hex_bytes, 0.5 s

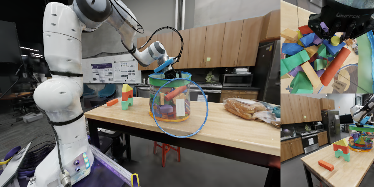R 247 111 695, 38 88 -30, 73 -48 -48, 40. Camera 308, -1 21 98, 100 4 0

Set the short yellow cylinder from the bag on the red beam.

7FF8057FF80E7F480DFF2
